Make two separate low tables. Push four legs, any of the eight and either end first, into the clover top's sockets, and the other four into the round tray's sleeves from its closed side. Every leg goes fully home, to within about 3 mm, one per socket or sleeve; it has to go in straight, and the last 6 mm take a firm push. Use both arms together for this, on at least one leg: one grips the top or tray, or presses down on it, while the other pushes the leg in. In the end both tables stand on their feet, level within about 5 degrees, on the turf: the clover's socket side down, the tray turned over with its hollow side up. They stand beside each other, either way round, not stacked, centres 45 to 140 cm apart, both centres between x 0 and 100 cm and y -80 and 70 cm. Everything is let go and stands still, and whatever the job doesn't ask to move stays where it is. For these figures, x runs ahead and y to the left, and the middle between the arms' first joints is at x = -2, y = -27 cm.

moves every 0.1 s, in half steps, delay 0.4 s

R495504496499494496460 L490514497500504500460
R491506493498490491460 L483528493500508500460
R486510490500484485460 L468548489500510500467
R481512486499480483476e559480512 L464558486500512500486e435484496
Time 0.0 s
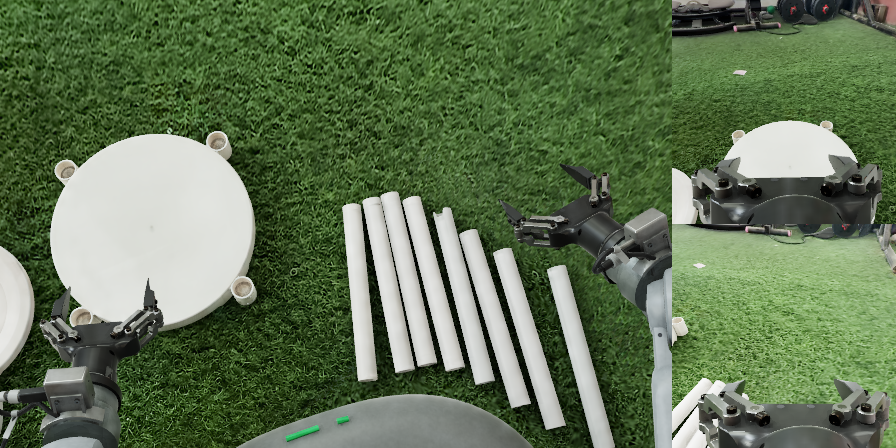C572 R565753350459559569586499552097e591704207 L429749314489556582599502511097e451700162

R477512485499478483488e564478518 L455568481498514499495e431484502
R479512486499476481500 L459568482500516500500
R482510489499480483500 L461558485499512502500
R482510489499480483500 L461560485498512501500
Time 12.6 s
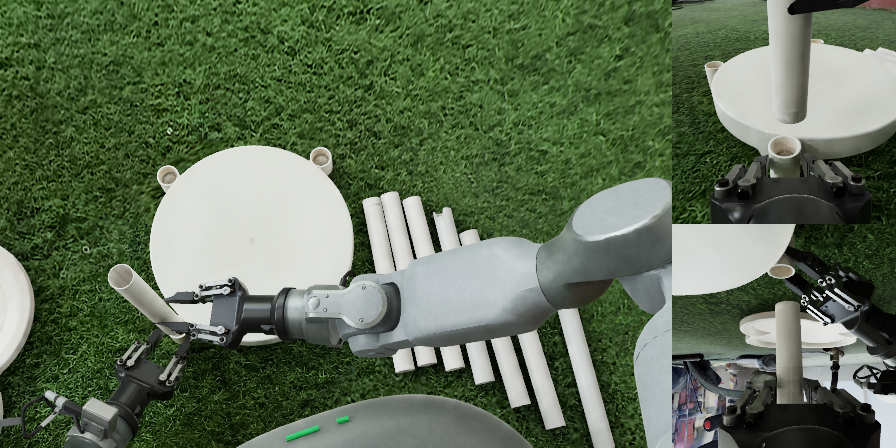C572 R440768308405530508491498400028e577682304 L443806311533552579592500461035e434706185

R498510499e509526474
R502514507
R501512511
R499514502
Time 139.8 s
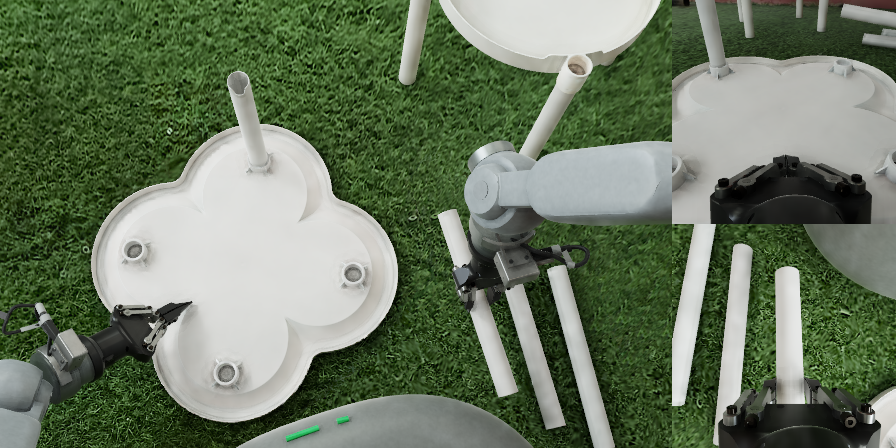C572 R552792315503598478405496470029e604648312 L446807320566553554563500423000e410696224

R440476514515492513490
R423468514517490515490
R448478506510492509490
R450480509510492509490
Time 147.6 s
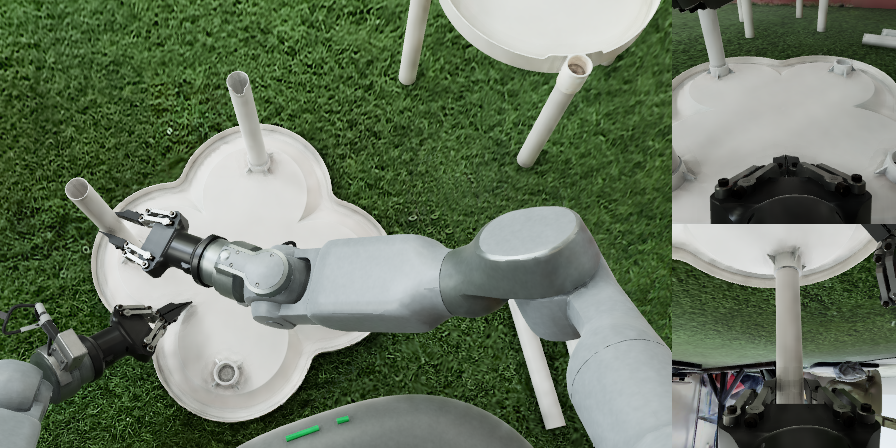C572 R419770341415535540458501409028e555689300 L446807320566553554563500423000e410696224

R496498501
hold
R499502502
Re503512488
R500504500e504514487
R503506503
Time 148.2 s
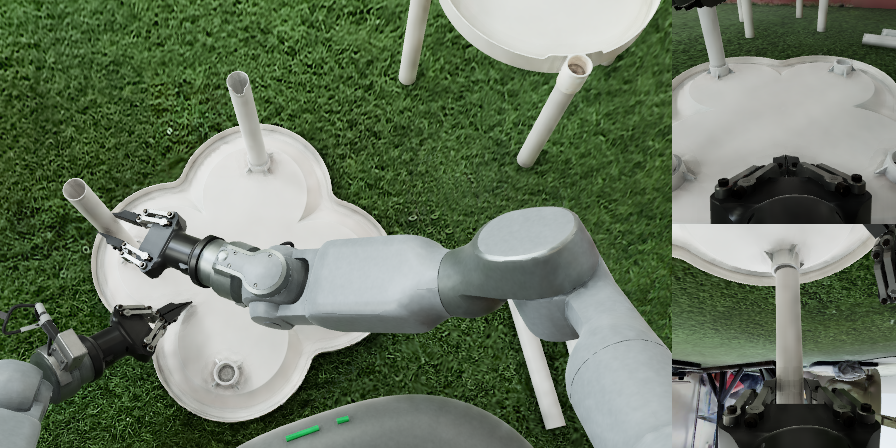C572 R418770340415535540458500409028e555689299 L446807320566553554563500423000e410696224

R504506507
R501506502
R500508500
R500510500
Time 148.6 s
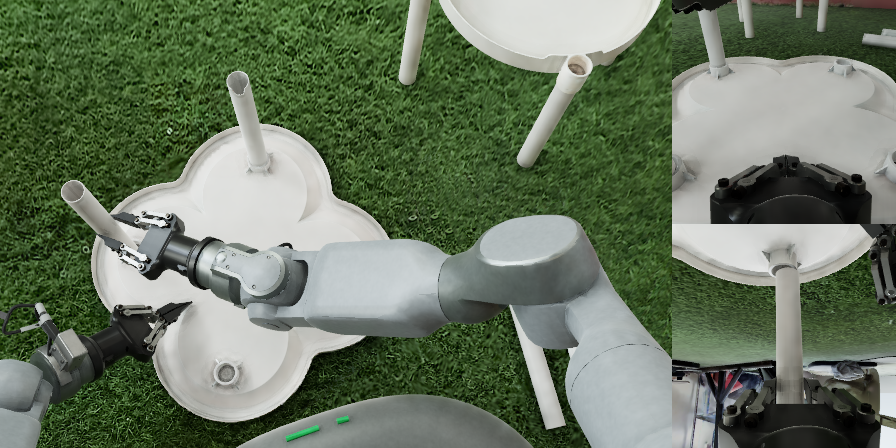C572 R418770340415535539458500409028e555690298 L446807320566553554563500423000e410696224

R499510498
R499508498
R499504498e501510490
Re501508490
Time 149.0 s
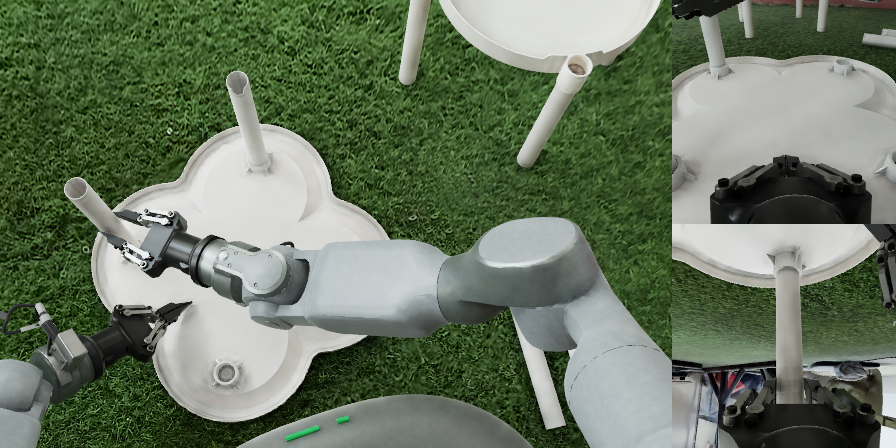C572 R419771341415535540458501409028e555691297 L446807320566553554563500423000e410696224

hold
hold
hold
R501504496 L500504500
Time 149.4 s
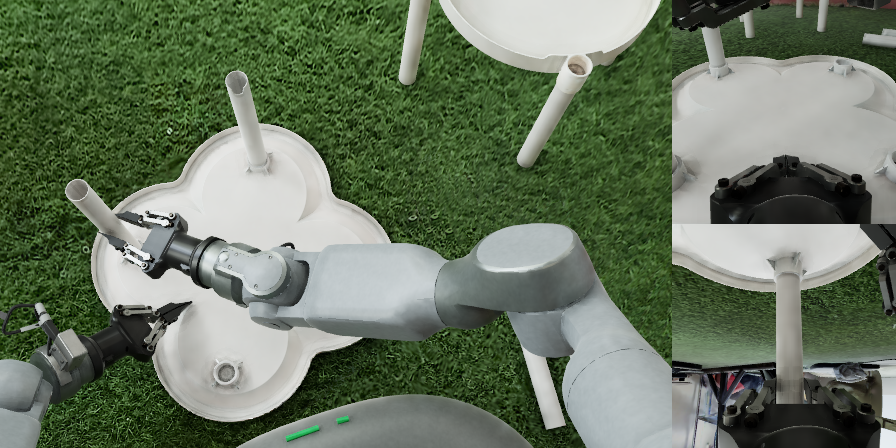C572 R419772341415535540458501409028e554692296 L446807320566553554563500423000e410696224

R503508497 L500508500
R503512497 L500508500
R503516497 L500508500
R504518495 L499508498
R505520495 L499508498
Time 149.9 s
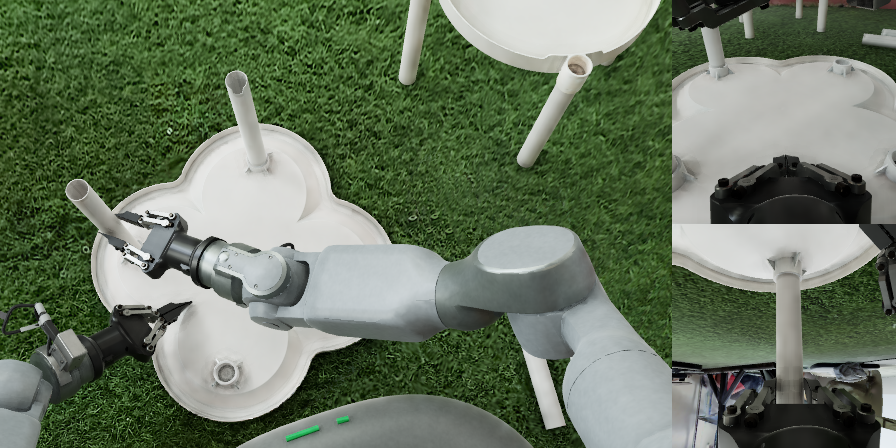C572 R419773341415535540458500409029e554692296 L446807321566552554563501422000e411697225

R505516495 L499506496
R504512495e501510488 L499506496
R505510495e503510488 L499508496
R505510495 L499508496
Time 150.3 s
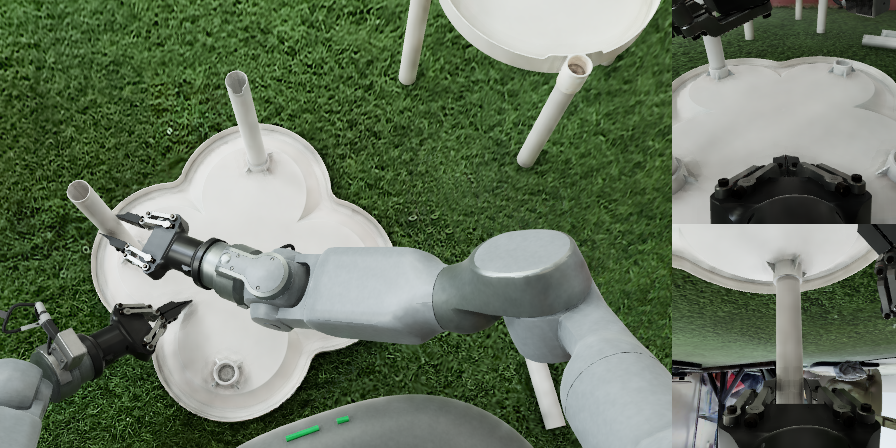C572 R419774341415534540458500409029e553693295 L446807321566552554563501422000e411697225

R505510495 L499506496
R505510495 L499506496
R505510495 L499508496
R504510495 L499508496
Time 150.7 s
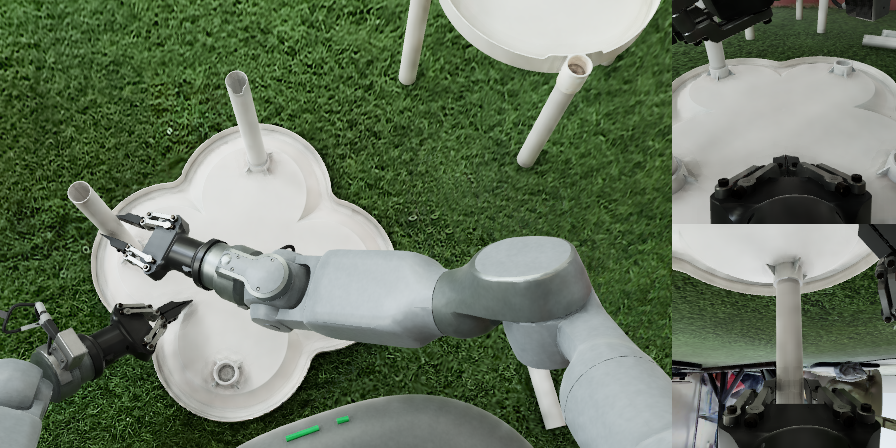C572 R419774341415534540458501409029e553694293 L446807321566552554563501422000e411697225

R503510497 L499506496
R503510497 L499506496
R504508495 L499508496
R505510495 L499508496
R505510495 L499506496
R501504498 L499504496
R498498499 L499500496
R498498499500500500516
R500500500500500500516
R500500500500500500513
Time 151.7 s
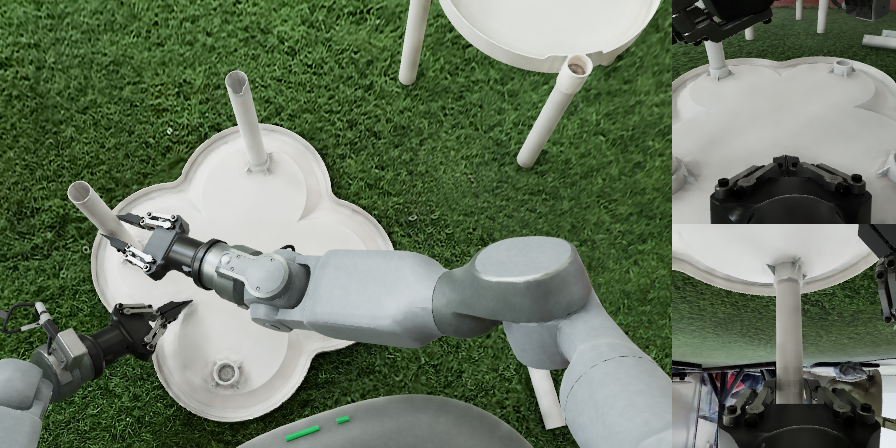C572 R419774341415534540458500409029e553694293 L446807321566552554563501423000e411697225

R498494506
R498492506
R498492506
R498494506
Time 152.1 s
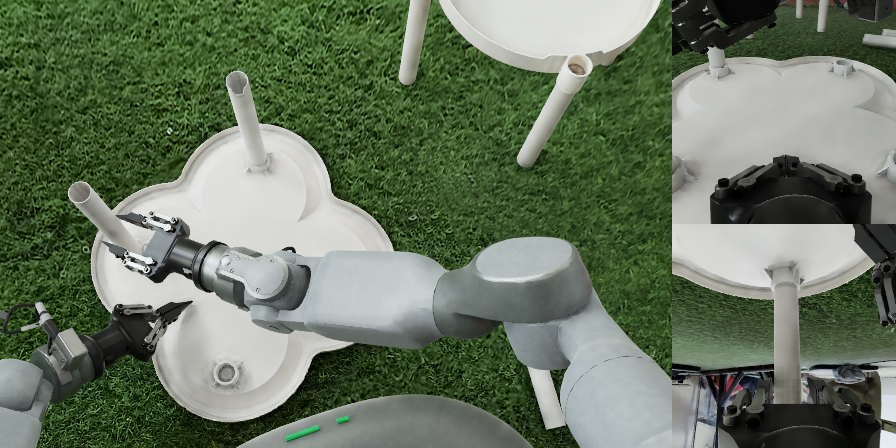C572 R419775340415535539458500409041e554694293 L446807321566552554563500423000e411696225

R515488498
R534482491
R553482480
R563482474499500498500
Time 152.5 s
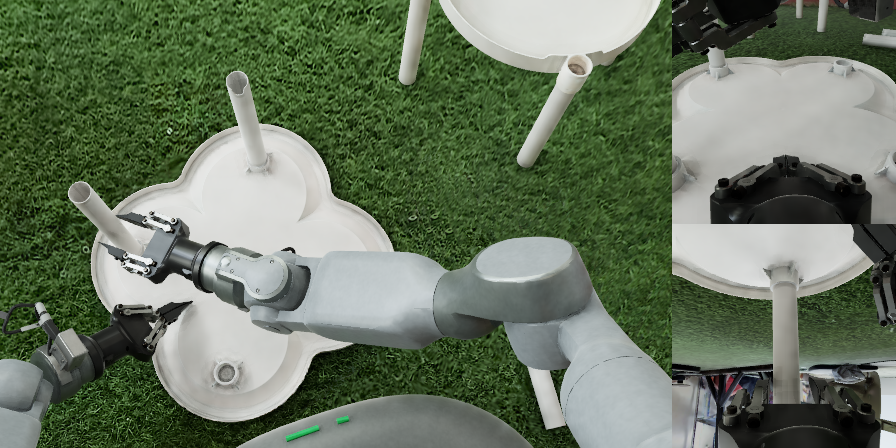C572 R419775340415535539458500409043e555694294 L446807321566552554563500423000e411696224

R548488478
R549496482491504495500
R561504482484508489500
R570504480485508487500
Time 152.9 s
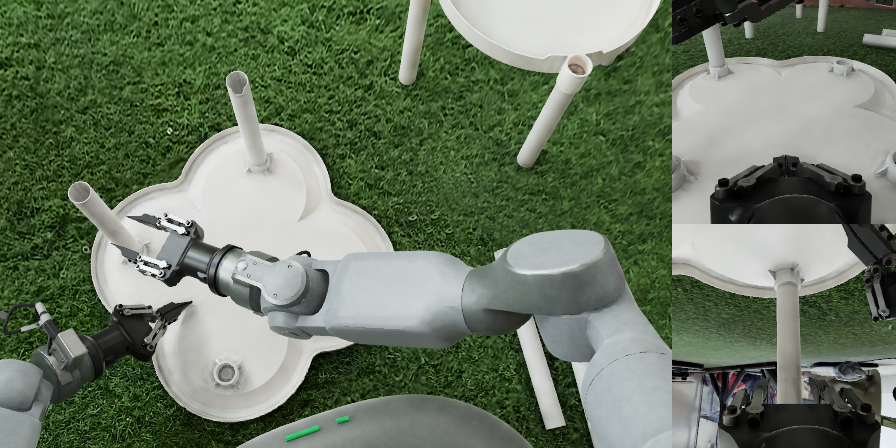C572 R426772338415535540457500410043e563693295 L446807321566552554563500423000e411696224

R569502482485508487500e566490494
R569502482483510487500e565490491
R569502482482510489500
R569502482482510489500
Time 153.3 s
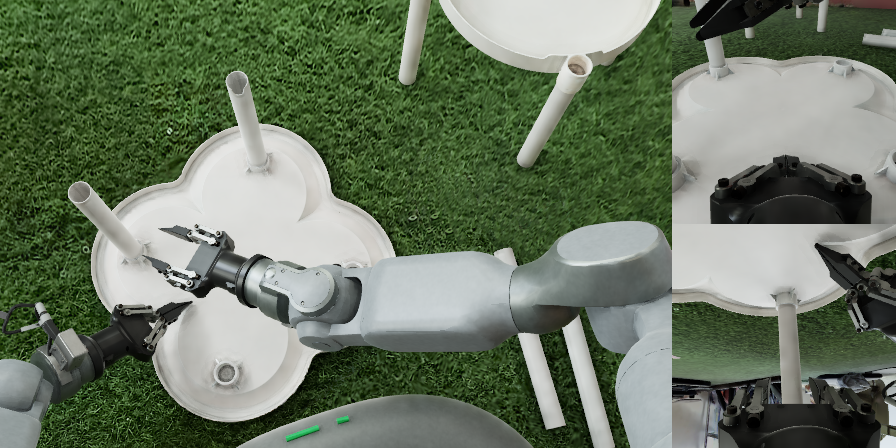C572 R438772333419543540454496411043e575691297 L446807321566552554563500423000e411696224

R571504483483510487500
R570504480483510487500
R570504480483510487500
R572504481483508487500
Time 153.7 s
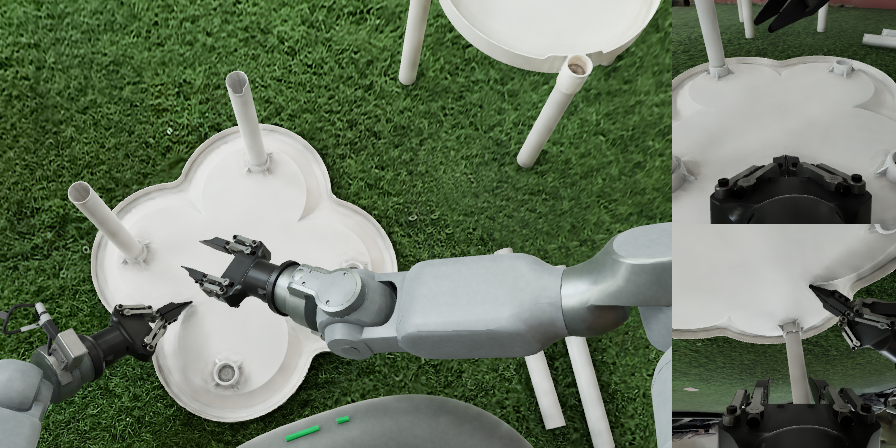C572 R452774330427555539448491415043e587688296 L446807321566552554563500423000e411696224

R571504483483508487500
R571504484483510487500 Le507506496
R569504484483510487500 Le509506496
R569504484483510487500
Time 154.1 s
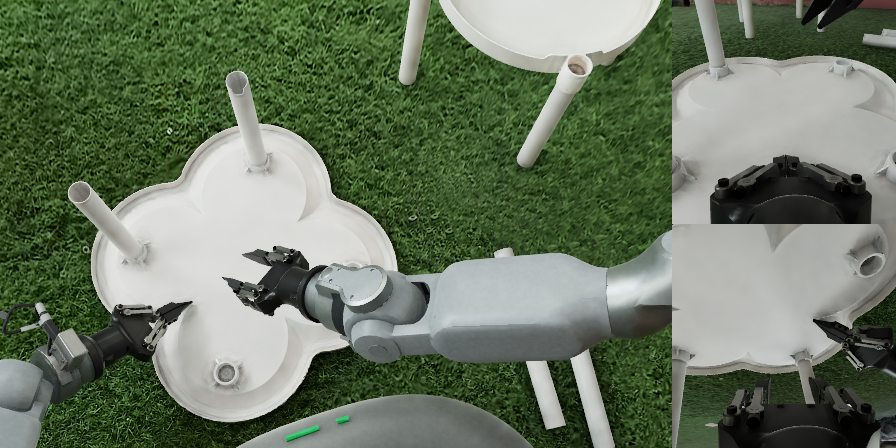C572 R466776325436567536441486421043e597684295 L446807321566552554563500423000e411697224

R571504484483510487500
R571504484485510487500
R571504484485510486500e536486481
R571506483483510485500e534488481
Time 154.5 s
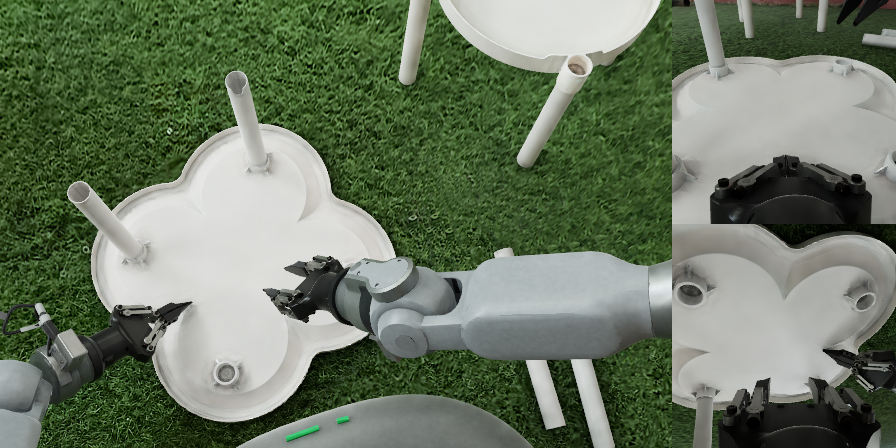C572 R481778321445578531434482427043e605680293 L446807320566552554563500423000e411697224

R569504484483510487500
R570504486483510487500
R571506484483510487500
R570506486485510487500
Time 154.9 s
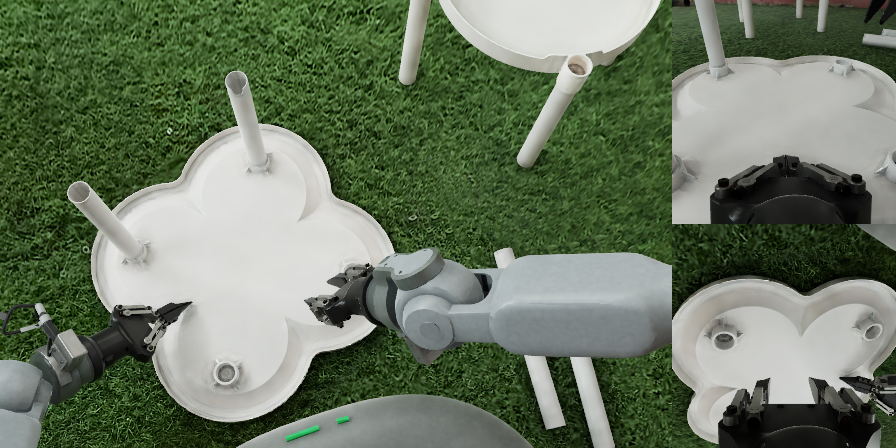C572 R496780317456587524427481434043e612676291 L446807320566552554563500423000e411697224

R570506486485510486500
R571506484483510485500
R570504486483508487500
R572504489485510486500
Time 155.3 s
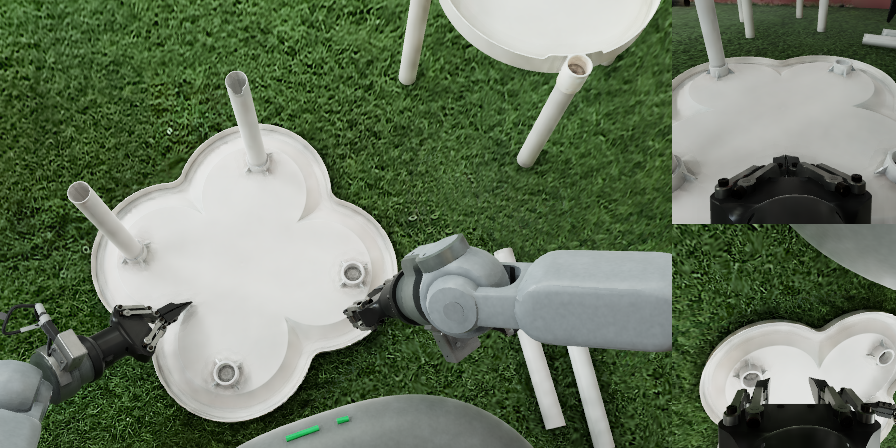C572 R510781313466593515421480442043e617673289 L446807320566552554563500423000e411697224

R574506489485510486500
R570506486483510487500
R574506489483510485500e513470506
R574506489485510486500e510470509
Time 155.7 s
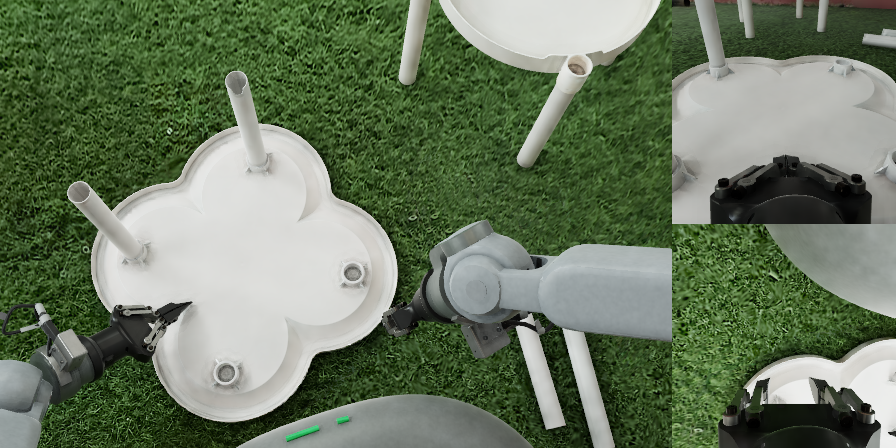C572 R525783309477597504415482450043e622668288 L446807320566552554563500423000e411697224

R578510482484508483500 Le511508497
R579512478482510483500 Le511508497
R573510485483510485500
R575510486483510485500
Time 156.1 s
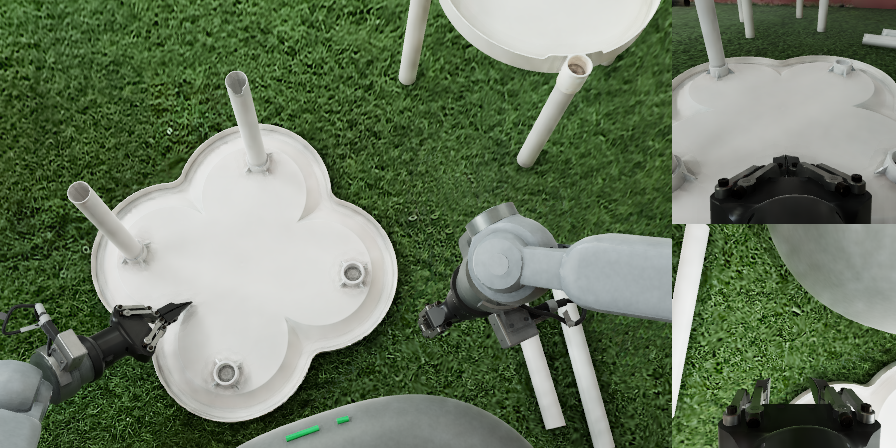C572 R539784305486599493411485458043e625664287 L446807320566552554563500423000e411697224

R575510484483510485500e506476510
R575508484483510485500e503474513
R578510480483508485500
R574510481483508485500
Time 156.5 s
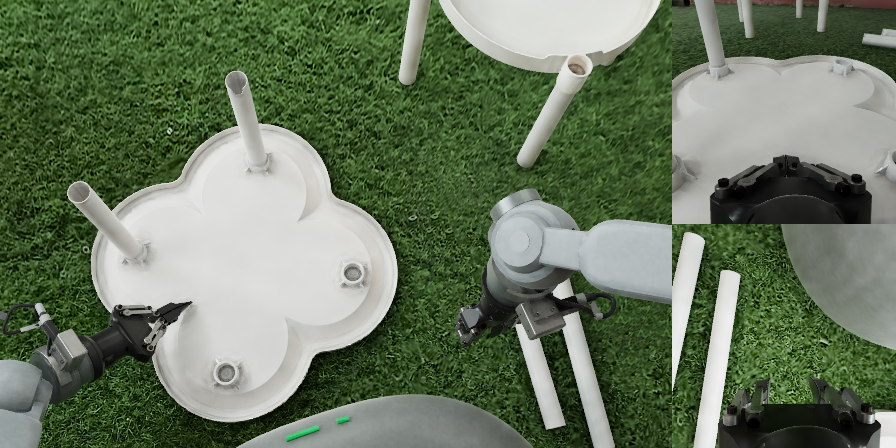C572 R553786301496598481407490466043e627661288 L446807320566552554563500423000e412698223

R546506490490506491500
R535512495494504492500
R534516491492504492500e489490518
R534518491491504493500e485490523
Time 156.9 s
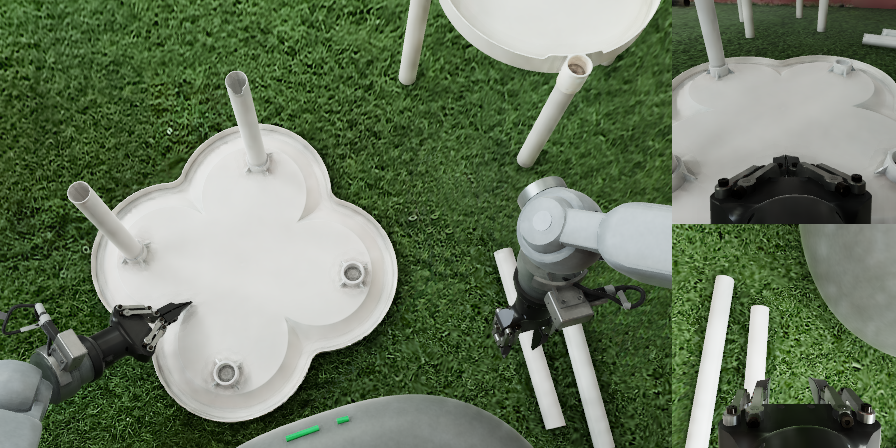C572 R568787297504595469404495473043e627657289 L446807320566552554563500423000e412698223

R529516492493502494500
R519510491497502495500
R505512497
R499516496e484496519
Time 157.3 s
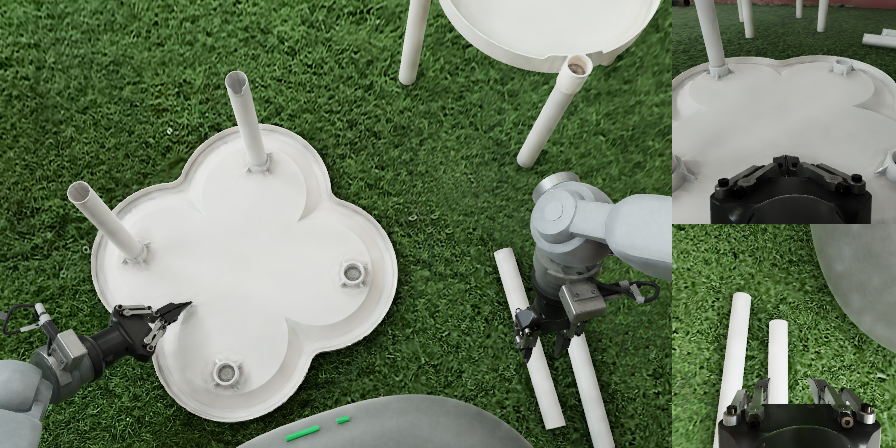C572 R575789296508593463403499477043e626656290 L446807320566552554563500423000e412698223

R501518496e481494524
R503516497
R504516495
R501516498
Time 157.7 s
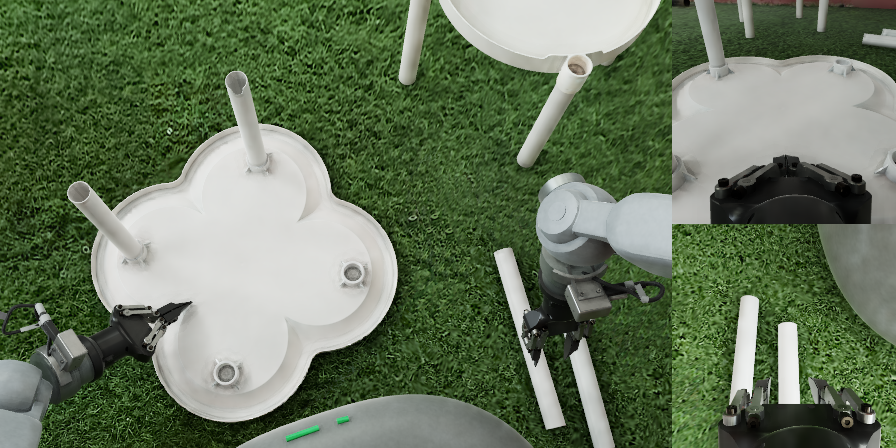C572 R578792295509592462402501478043e625656292 L446807320566552554563500423000e412698223

R501512496e484494520
R501506498e486492519
R502502499 Le511508497
R503502497 Le511508497
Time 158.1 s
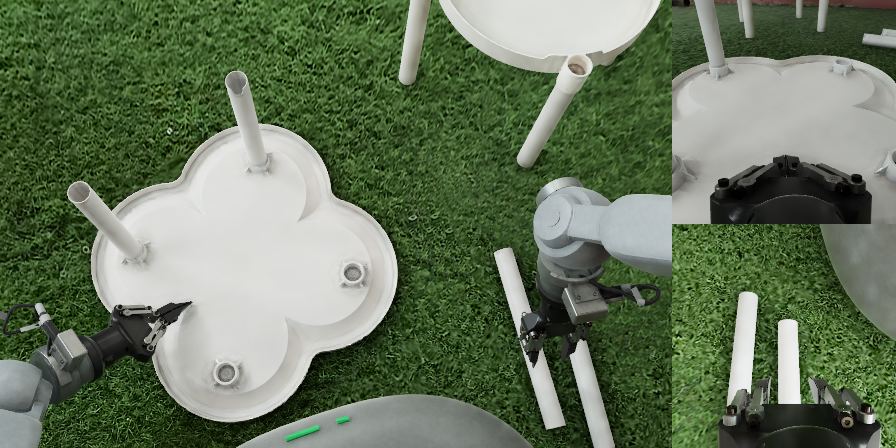C572 R578795295510592462402501478043e623656295 L446807320566552554563500423000e412698223

hold
hold
hold
hold
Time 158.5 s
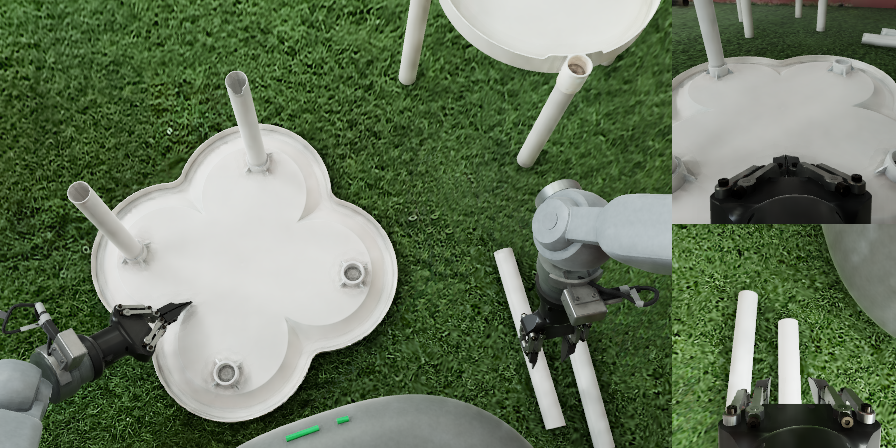C572 R578796295510592462402501478043e621655297 L446807320566553554563500423000e413698223

R501516498
R501534498498500499500
R503542497
R502538499
R502524499e475500522
R502518501e472496525
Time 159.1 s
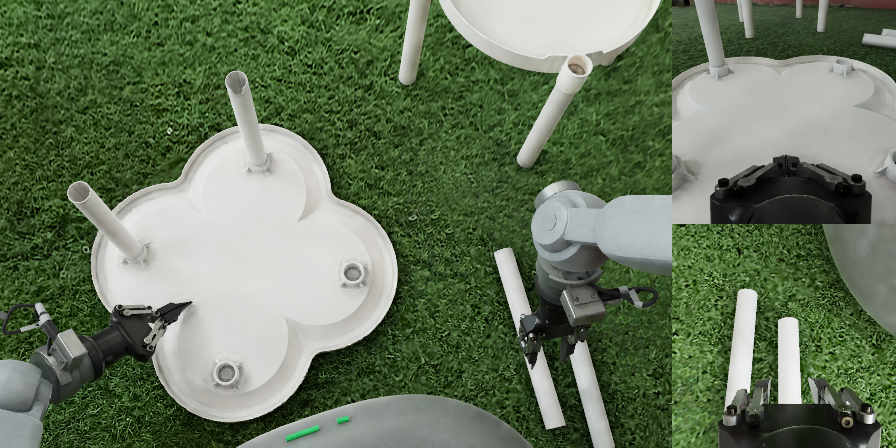C572 R578798294510592461402501478043e620656297 L446807320566552554563500423000e413698223

R506518502
R504518499
R502512501
R500510500e481496517
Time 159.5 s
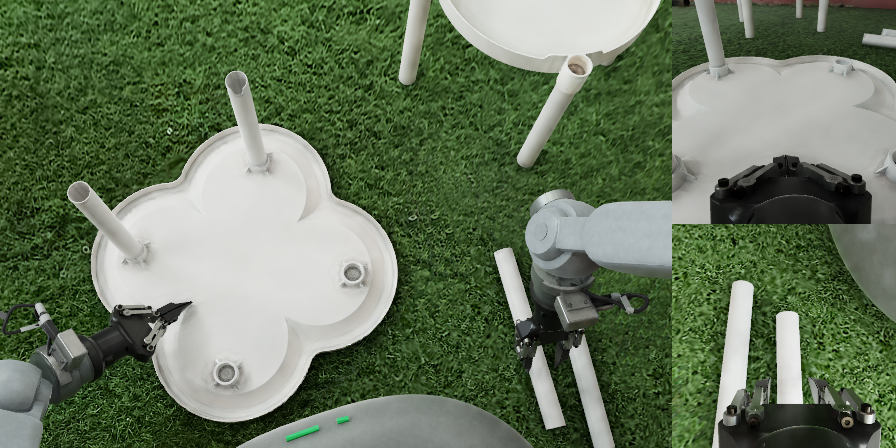C572 R578804294509592461402501478043e616659300 L446807320566552554563500423000e413698223

R500514500e476496520
R504514501
R504514499
R502510501500500500460
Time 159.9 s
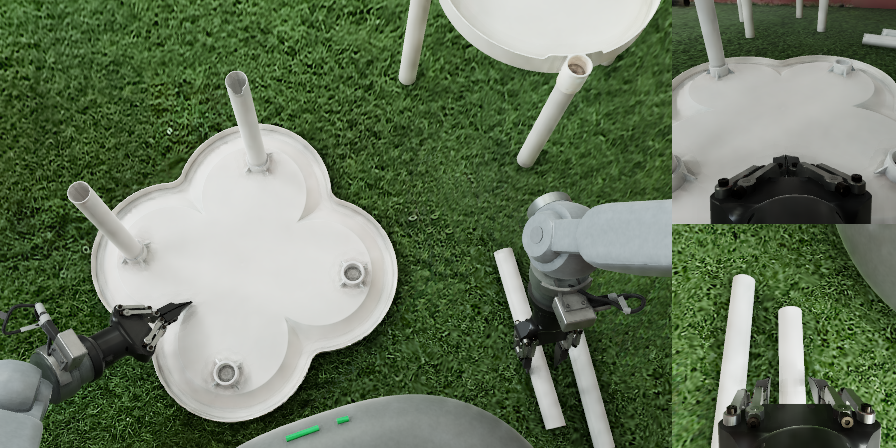C572 R579807294510592461402501478043e613660302 L446807320566552554563500423000e413698223

R501504498500500500460e492498508
R500500500500500500470e492496508
R502500499500498500473
R500500500500500500473
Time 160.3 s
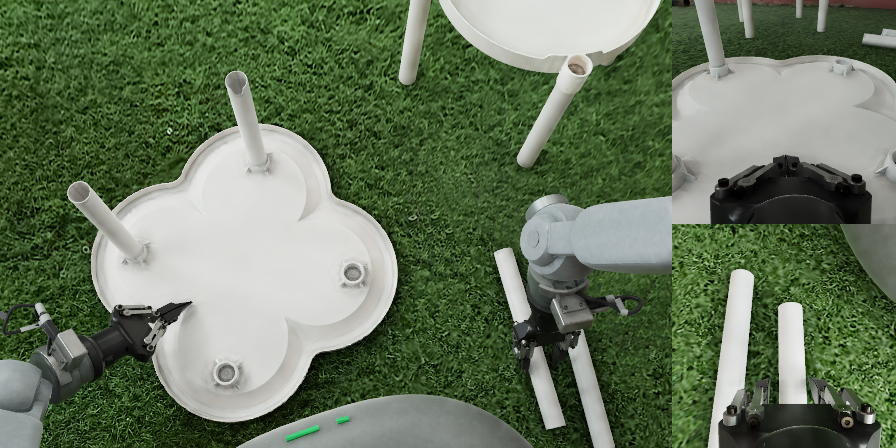C572 R579810294510592461402501478037e610660304 L446807320566552554563500423000e413698223

R500500500500500500473
hold
hold
hold
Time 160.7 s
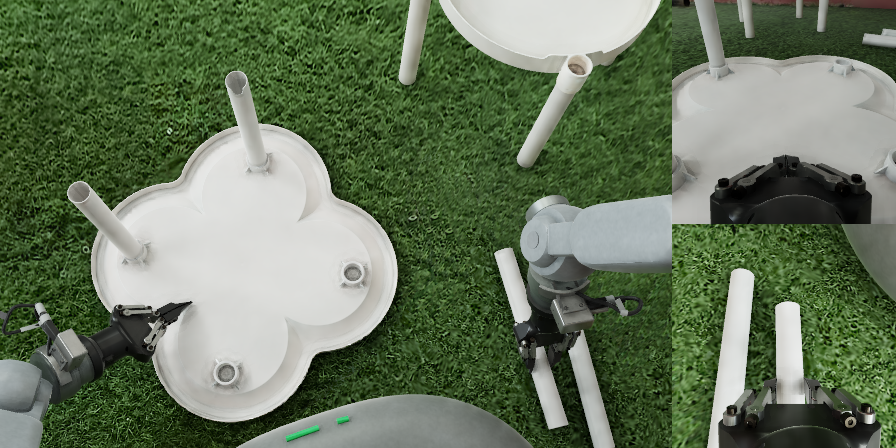C572 R579810294510591461403501478028e609659305 L446807320566552554563500423000e413698223

hold
R500480500
R500462500
R498440501501498502490
R494426498
R476442497504488514490e527446499
R457462498508480525490e519456499
R457476492509476525490
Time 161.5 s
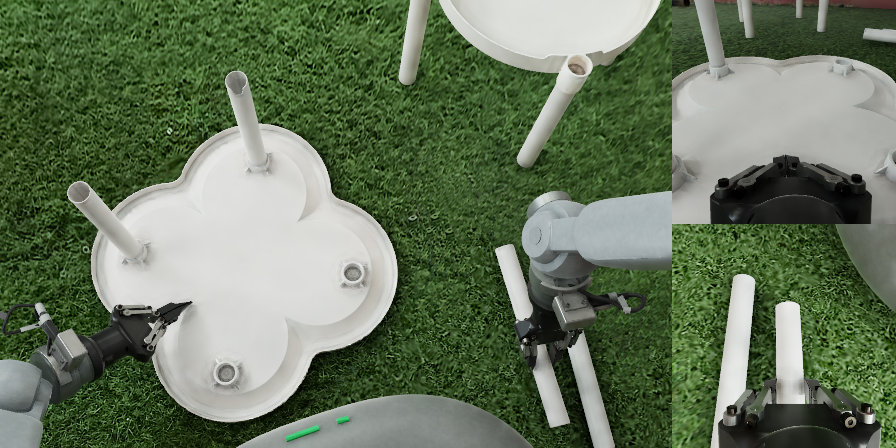C572 R578805295510592461403501477028e611656305 L446807320566552554563500423000e413698223

R453480497511478526490
R449482496509478527490
R450482501511476528490e509480498
R449482503511476528490e504478501
